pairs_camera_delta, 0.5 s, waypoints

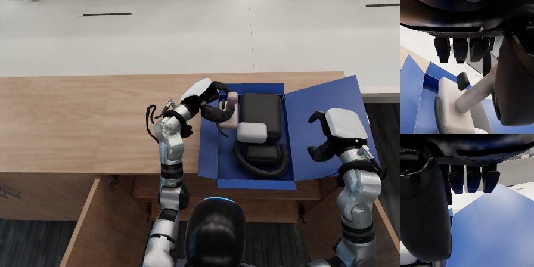R 307 6 777, -17 11 98, -8 99 -13, 67, tips -2 -88 193, 1 -165 207, 12 -114 113, 30 -118 109, 54 -128 112. L 92 -90 833, 90 17 41, 4 -95 31, 26, tips -15 96 187, -13 128 194, -9 106 114, 9 110 112, 30 124 107. Camera 1751, -6 -47 -88

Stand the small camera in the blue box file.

R: position x=+0 y=+0 z=+0 rotation rx=+0.1 ry=+0.0 rz=+0.1 grip=+8 thumb thumb_x=+0 thumb_y=+0 thumb_z=+0 index index_x=+0 index_y=+0 index_z=+0 | L: position x=+7 y=-25 z=+29 rotation rx=-0.4 ry=-0.3 rz=+0.2 grip=-26 thumb thumb_x=+0 thumb_y=+0 thumb_z=+0
